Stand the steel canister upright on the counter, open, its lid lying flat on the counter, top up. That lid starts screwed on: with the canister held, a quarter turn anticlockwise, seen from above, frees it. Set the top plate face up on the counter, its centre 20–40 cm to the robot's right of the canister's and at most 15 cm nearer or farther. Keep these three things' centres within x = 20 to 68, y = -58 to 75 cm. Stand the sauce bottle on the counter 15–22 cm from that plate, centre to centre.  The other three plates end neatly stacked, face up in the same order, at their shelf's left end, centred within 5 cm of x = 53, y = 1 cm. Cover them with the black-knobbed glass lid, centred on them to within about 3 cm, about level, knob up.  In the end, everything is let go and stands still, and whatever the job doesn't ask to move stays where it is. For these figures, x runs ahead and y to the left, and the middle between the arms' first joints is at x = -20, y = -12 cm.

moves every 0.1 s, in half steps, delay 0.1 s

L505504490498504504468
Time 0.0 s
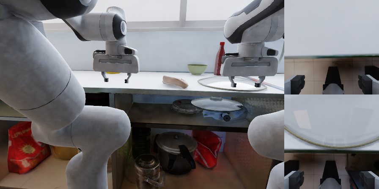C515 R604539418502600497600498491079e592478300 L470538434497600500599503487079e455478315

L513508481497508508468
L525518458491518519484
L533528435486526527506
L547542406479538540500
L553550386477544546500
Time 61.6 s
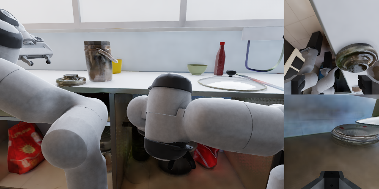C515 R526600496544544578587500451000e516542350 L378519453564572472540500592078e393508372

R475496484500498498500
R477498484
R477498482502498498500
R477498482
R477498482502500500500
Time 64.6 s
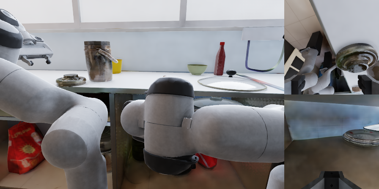C515 R510594488537538585592501460000e515543339 L378519453564572472540500592078e393508372

R500496500506502494500
hold
R500504502
R500502504
R498500504
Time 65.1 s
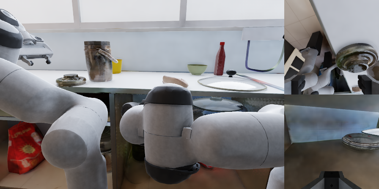C515 R510593488539533586591499459000e514547337 L378519453564572472540500592078e393508372

R498500504
R496500502
R496502502
R498502502
hold
hold
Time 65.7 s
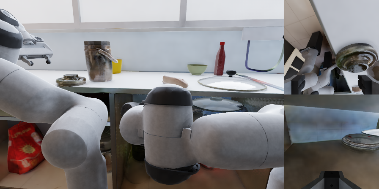C515 R510592488539533586591499459000e514547337 L378519453564572472540500592078e393508372

hold
R515502509498504502500
R527502516498506502500
R556500530498512502500
R579500542500514500500
R602498554500518500500
R615498561500522500500
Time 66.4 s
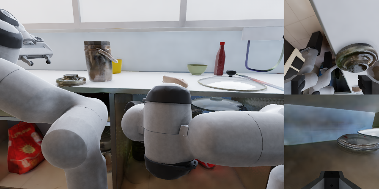C515 R519593492544533583588499453000e515547342 L378519453564572472540500592078e393508372

R621496565502522500500
R621496565502522500500
R619496565502522498500
R617496565502522498500
R611496564504522496500e522506581
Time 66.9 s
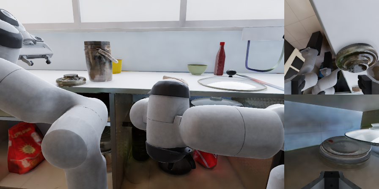C515 R543592504557534575580500440000e517547356 L378519453564572472540500592078e393508372

R609496564504520496500e526508580
R595498557504518496500
R582498550504516496500
R559498540504512494500
R542498529504508494500
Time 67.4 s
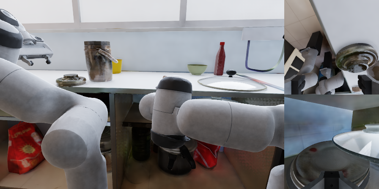C515 R564591515566534567571501430000e521547370 L378519453564572472540500592078e393508372

R519500519504504494500
R505500510504502494500
R498502504504500494500
R496502500504500494500
R498502500504500494500
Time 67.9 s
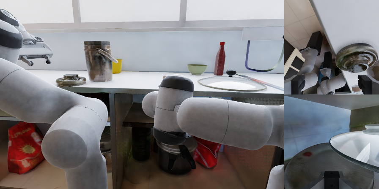C515 R568591518568534565569501427000e523547374 L378519453564572472540500592078e393508372

R498502500504500494500
R498500500504500494500
R500500500504500494500
hold
Re500496498
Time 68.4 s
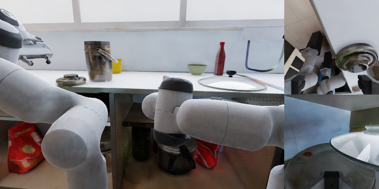C515 R568592518569532565569500427000e523549374 L378519453564572472540500592078e393508372

R498496496e500490498
R498496496
R498496496
R498498496
hold
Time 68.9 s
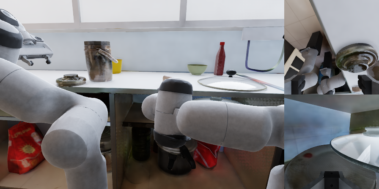C515 R568591518570529566569500427000e523549374 L378519453564572472540500592078e393508372

hold
hold
hold
hold
R502504498
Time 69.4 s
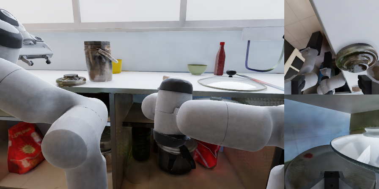C515 R568591518570529566569500427000e523549374 L378519453564572472540500592078e393508372

R502506498
R504508498
R502506498
R502504500
hold
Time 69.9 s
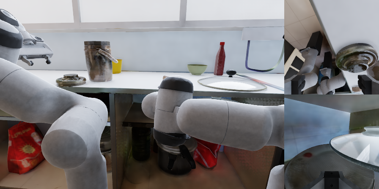C515 R568591517570530565568500427000e523548374 L378519453564572472540500592078e393508372

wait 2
Re498526494
Re495556488
Re495584482
R500498502502498494500e496612478
R496498502503498490500e496606478
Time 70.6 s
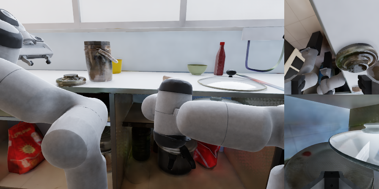C515 R569592517568535564568502427000e523551373 L378519453564572472540500592078e393508372

R490500503503496490500
R492502505503496492500
R498502504
R506496504
R506494504
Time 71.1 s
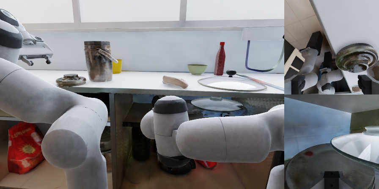C515 R567592517569529566570499428000e523564370 L378519453564572472540500592078e393508372

R504494502498502506500
R502498502496502506500
hold
R500504502
R500504502
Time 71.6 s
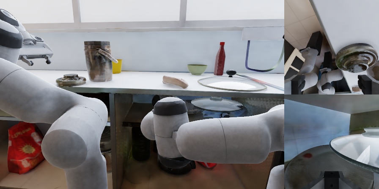C515 R568591517570529566569499428000e523564370 L378519453564572472540500592078e393508372

R500504502
R500506500
R500506498
R498506498
R498504498
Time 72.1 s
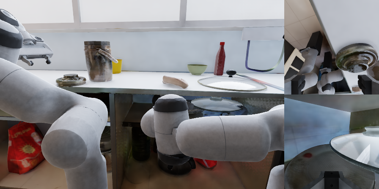C515 R568591518569531565569500427000e523562371 L378519453564572472540500592078e393508372

hold
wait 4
R509508507498500500500
R515518515496502502500
R517530519492502507500
R516536521491502509500e515458539
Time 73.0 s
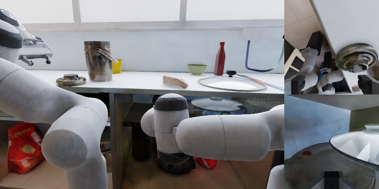C515 R569593518569533564568500427000e523561372 L378519453564572472540500592078e393508372

R509538517491502511500e513448537
R501538512491502515500
R494530504495500514500
R490528499497500514500
R487528493499500512500
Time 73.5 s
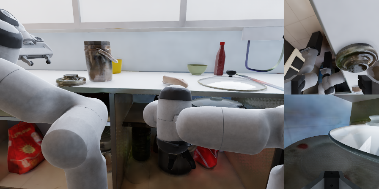C515 R571598520569539561567497426000e525556377 L378519453564572472540500592078e393508372

R483530489499498510500e500470500
R479530484499498508500e498468496
R476530480501498508500
R476530474501498510500
R474530470501496510500
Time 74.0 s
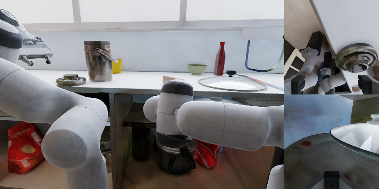C515 R570598520568541561568497426000e525552377 L378519453564572472540500592078e393508372

R473530466501496510500
R473530462499496510500e486472475
R471530458499498508500e486472471
R468530454499498508500
R468530452499498508500
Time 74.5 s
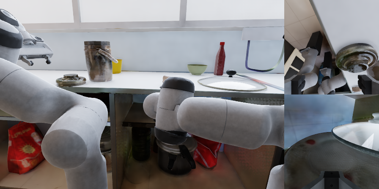C515 R568598519566543562569497428000e525548376 L378519453564572472540500592078e393508372

R468530452501498508500
R470532452501498508500
R472532452501498508500
R472532452501496508500
R472532452500496506500
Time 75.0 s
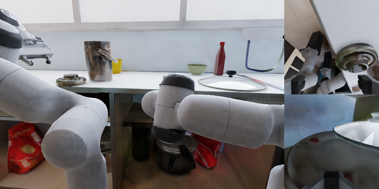C515 R564598516564544563571498430000e523546374 L378519453564572472540500592078e393508372

R470532452500496506500
R470532452500496506500
R468532452500496506500e485486465
R468532452500496506500
R466534452500496506500
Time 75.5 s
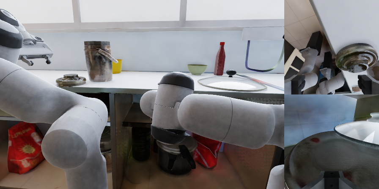C515 R561597513562544565573498431000e522544371 L378519453564572472540500592078e393508372

R466534452498496506500
R464534455498496506500
R464534455500494506500
R462534455500494504500
R462536455500494504500
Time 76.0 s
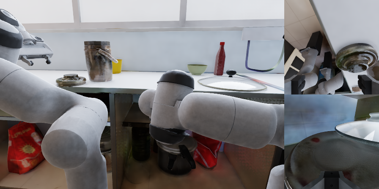C515 R558597511561545566574498433000e521543368 L378519453564572472540500592078e393508372

R460536455500494504500
R458536455500494504500
R458536455500492504500
R458536455500492504500
R465536461500494504500
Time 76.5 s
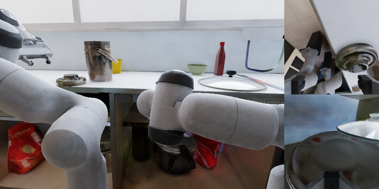C515 R555597508559544567576498435000e520542365 L378519453564572472540500592078e393508372

R471538464500496504500
R475538468
R478538470
R480538469
R480538469
R480538469
R480538469
R480538469
R480538469
R480538469
R480538469
R480538469
R500500500500500500500
hold
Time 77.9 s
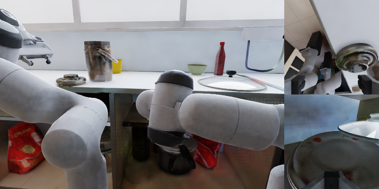C515 R553597507558544568576498435000e519542364 L378519453564572472540500592078e393508372

hold
R498504498
R500504498
R500504498
R500504498
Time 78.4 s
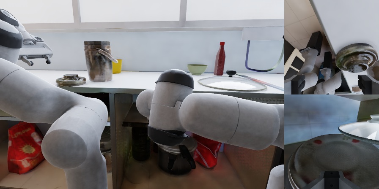C515 R553596507558544568577497436000e520542364 L378519453564572472540500592078e393508372

R505504510502504504500
R510502521502504506500
R512508529500506506500
R515512533500506506500
R512520531498504504500
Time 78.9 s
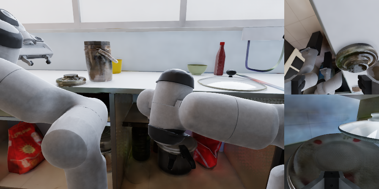C515 R554597509558545568576500435000e520542366 L378519453564572472540500592078e393508372

R510526525
R501524516
R492522507
R484522497
R477522494
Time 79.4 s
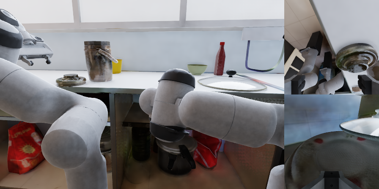C515 R555598512558546567575501434000e522542370 L378519453564572472540500592078e393508372

R471522490498500500500
R463522485
R456522481498496500500
R450522478
R448522474498494498500
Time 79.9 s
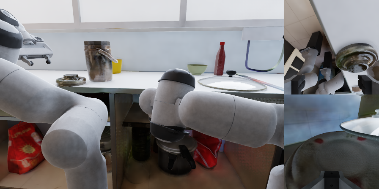C515 R554598512558546567575501434000e522542369 L378519453564572472540500592078e393508372

R446522472
R448522470
R450524470498496498500
R451524468498496498500
R453524467500496498500
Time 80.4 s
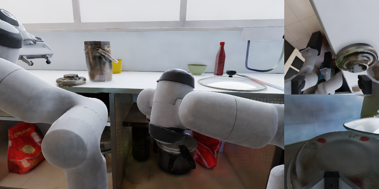C515 R549598511556546569577502437000e521542367 L378519453564572472540500592078e393508372

R461526469
R500500500500500500500
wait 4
R493512490498500498500
R485524481498498496500
R478524478
R472522474498496496500
R464522471498496496500
